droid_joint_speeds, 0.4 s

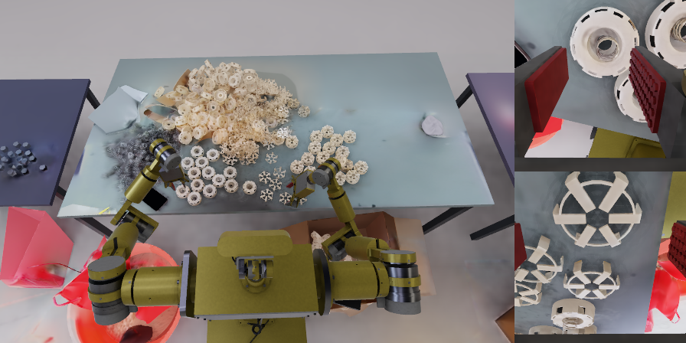R joints -70 100 -121 107 22 -112 -39, 436 -159 44, 5 40 -92, -99 13 0, 83. L joints -128 -80 130 -97 -34 119 -63, 483 341 80, 1 1 -100, 26 -96 -1, 41. Camera -118 4 1367, 46 -2 -89, -3 -100 0

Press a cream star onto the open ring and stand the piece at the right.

[-0.04, -0.12, -0.13, -0.05, 0.07, 0.21, 0.06, 0.10, 0.00, 0.00, 0.00, 0.00, 0.00, 0.00, 0.00, 0.50]
